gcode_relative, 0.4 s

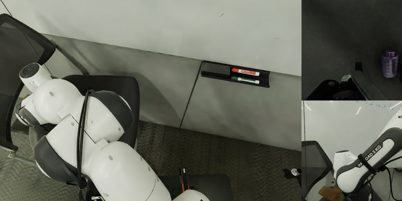R 481 460 1, 0 -3 -100, 77 63 -2, 42. Camera 38 60 992, 46 0 -89, 1 -100 1

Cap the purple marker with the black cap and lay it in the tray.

G91 G1 X0.4 Y0.6 Z-7.6 A0.0 B0.0 C1.0 S42.1
